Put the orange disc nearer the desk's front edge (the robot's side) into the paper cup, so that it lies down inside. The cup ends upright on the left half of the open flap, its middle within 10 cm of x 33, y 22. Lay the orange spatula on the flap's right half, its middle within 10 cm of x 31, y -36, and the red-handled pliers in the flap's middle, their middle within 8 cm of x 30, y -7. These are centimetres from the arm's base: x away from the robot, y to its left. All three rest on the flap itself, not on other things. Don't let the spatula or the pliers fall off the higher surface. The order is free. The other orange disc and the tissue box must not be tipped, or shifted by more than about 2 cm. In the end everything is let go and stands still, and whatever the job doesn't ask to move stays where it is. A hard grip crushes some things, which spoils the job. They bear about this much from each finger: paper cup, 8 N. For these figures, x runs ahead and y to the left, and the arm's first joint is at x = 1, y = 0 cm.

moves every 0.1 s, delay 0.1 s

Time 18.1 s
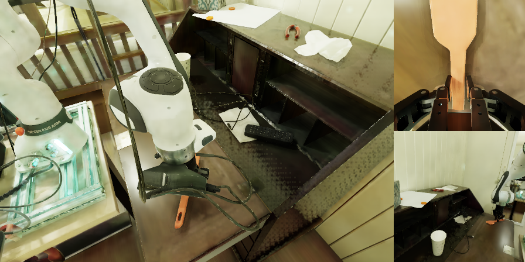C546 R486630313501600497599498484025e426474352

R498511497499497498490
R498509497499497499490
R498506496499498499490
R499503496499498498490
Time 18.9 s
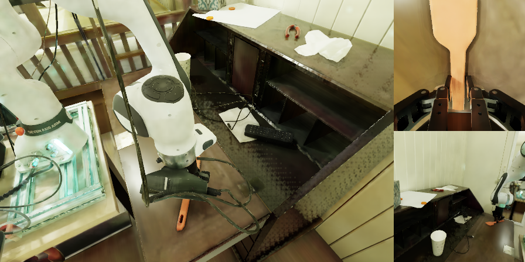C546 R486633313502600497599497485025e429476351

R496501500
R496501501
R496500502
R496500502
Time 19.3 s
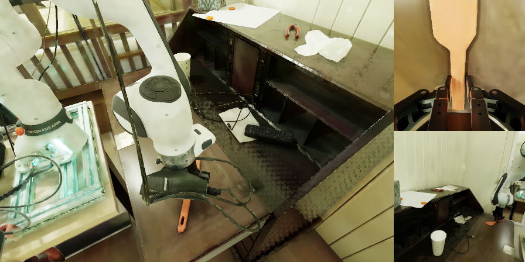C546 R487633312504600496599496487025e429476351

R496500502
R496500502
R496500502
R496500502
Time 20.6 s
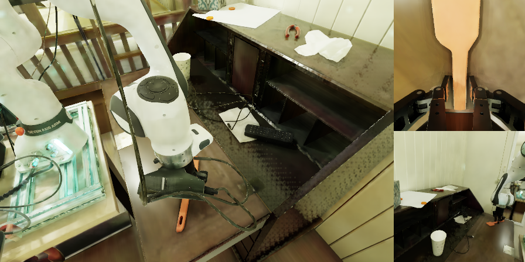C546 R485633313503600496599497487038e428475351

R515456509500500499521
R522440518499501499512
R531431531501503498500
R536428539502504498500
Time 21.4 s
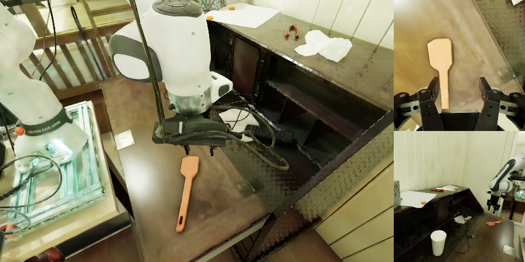C546 R498605330504600502599496486063e410465357

R549448544505508498500
R551450547506509498500
R552452550507509497500
R553453551508509497500
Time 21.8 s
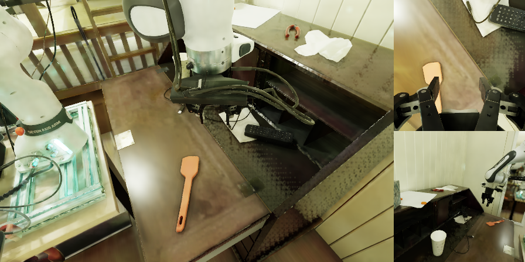C546 R510590344507599508598495480063e406463358

R554454552508509497500
R555455552508510498500
R551462546507509498500
R548470540506508499500
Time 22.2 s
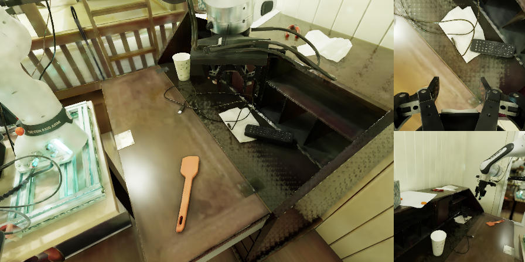C546 R522576360511598516596494474063e407463360

R544476536505508499500
R536484526503507500500
R536485527503506500500
R537484530504506500500
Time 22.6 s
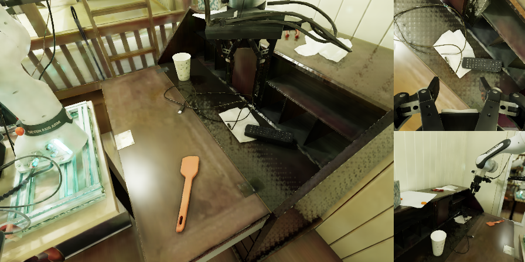C546 R531568370513597521595494469063e410465362

R541481534505507499500
R536484529504506500500
R537484530504506500500
R538485532504506500500
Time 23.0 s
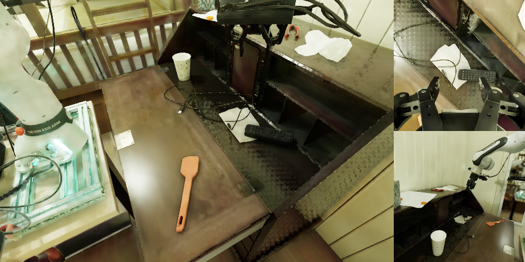C546 R538563378515596525594494465063e413466364

R541483536504507499500
R536487531503506499500
R537489533504506500500
R539490535504506500500
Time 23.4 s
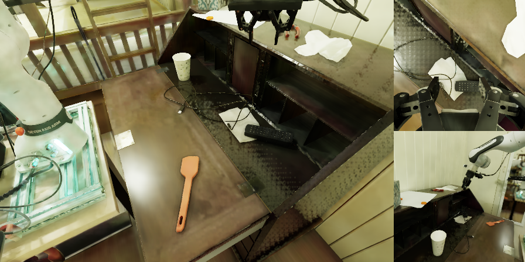C546 R545559387517594528592495462063e417469366

R543489538505506500500
R538492532503505500500
R539495534503505500500
R540498536503505499500
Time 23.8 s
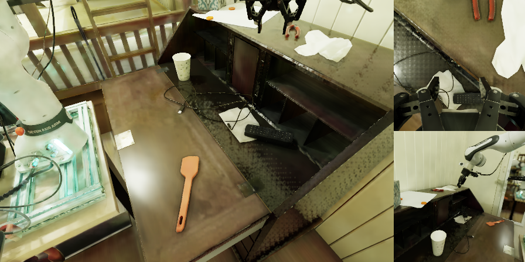C546 R553555395519593532591496459063e423472369

R543499541504506499500
R537501535504505500500
R538503536503505500500
R540505537503505500500
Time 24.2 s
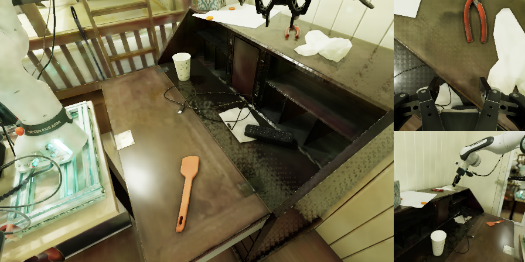C546 R561555405521592534590496456063e429477372

R543505541504505499500
R537505536503504499500
R537507535502504500500
R535508533501503500500
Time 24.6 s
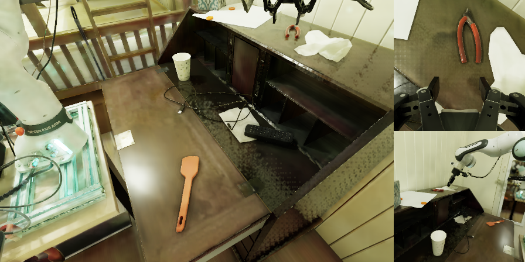C546 R569556414522590537589497454063e436483375

R534508532501503500500
R531508530
R526507525
R522506522
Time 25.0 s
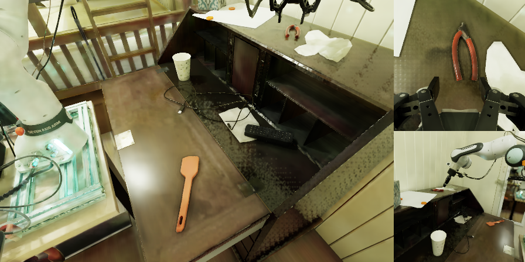C546 R576559421523590537588497453063e442491377

R520505520
R517505518
R516505517
R514505517
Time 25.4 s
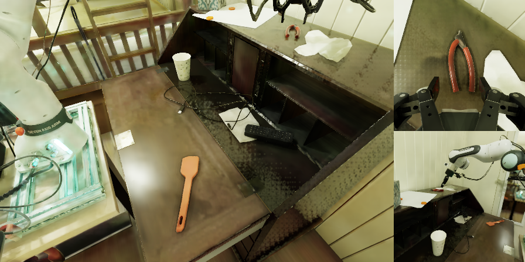C546 R579560424523590538588497453063e445496378

R514505516
R513505516
R512505514
R509504512
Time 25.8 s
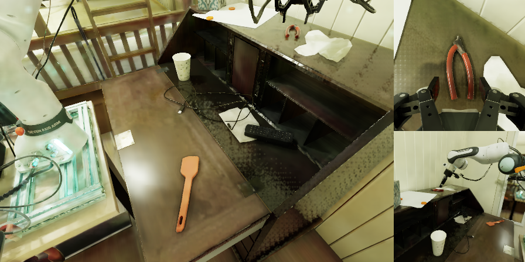C546 R581560426523590538588497453063e447500379

R508503510
R506502508
R505502508
R505502507
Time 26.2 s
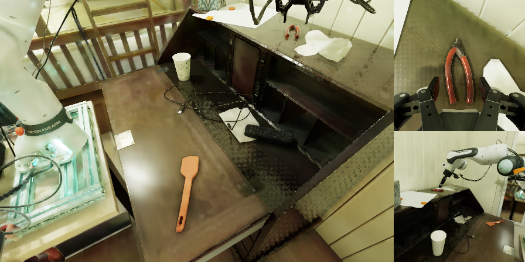C546 R582561427523590538588498453063e448502380

R504502506
R504501504
R502500502
hold
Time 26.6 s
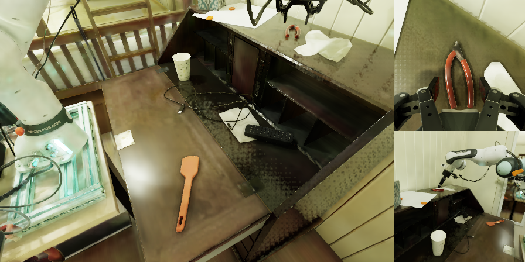C546 R583562429523590538587498451063e449504380

hold
R499499498
R499500498
R499500498
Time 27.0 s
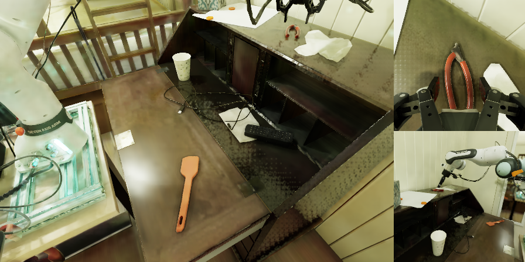C546 R583561429524590537587497451063e450505380

R499500498
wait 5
R499505501
R499509501
R499510501
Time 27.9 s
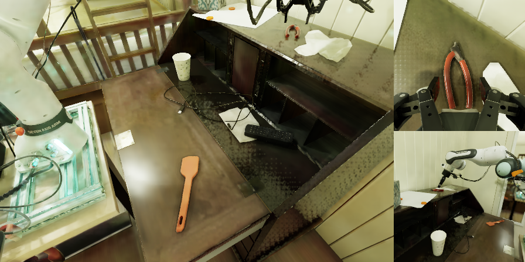C546 R583562429523590537587497451063e450505380

R500512501
R501512501
R502512501
R503510501
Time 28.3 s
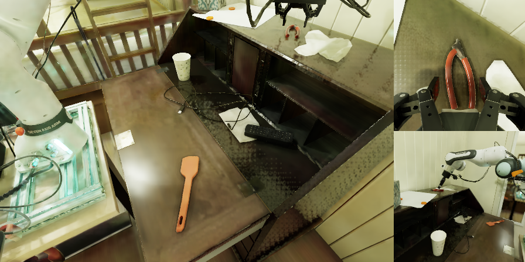C546 R582565429522591536587499451063e450505381

R504510502
R504510502
R504510502
R504508502
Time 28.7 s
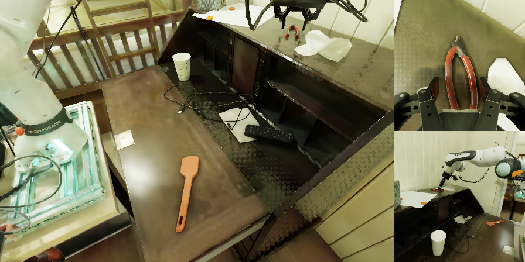C546 R582567429522591536587499451063e450505381

R504506502
R504504502
R504503502
R503502502
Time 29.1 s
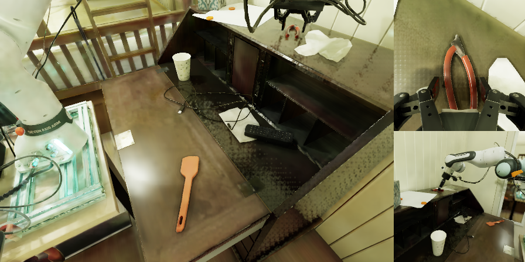C546 R582568429523591536587498450063e450505381

R501501502
R500500502
R500499502
R499498502
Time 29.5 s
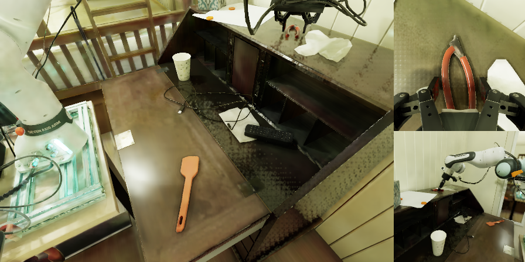C546 R583569429524590536587497451063e450505381

R499498501
hold
hold
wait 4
R499499499500500500460
